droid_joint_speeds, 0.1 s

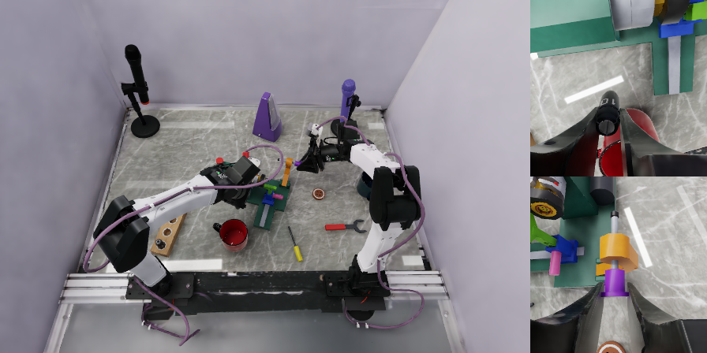R joints 4 108 72 -27 -62 -45, 389 -146 123, 16 89 -42, 94 -27 -21, 26. L joints -48 92 67 -42 -13 -21, 253 70 119, 43 -15 -89, -40 -92 -4, 22. Camera -165 17 978, 51 -4 -86, -2 -100 3

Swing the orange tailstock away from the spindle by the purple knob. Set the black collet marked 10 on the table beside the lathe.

[-0.06, 0.32, 0.40, -0.44, -0.12, -0.03, 1.00, -0.18, 0.13, 0.09, 0.05, 0.11, 0.17, 1.00]
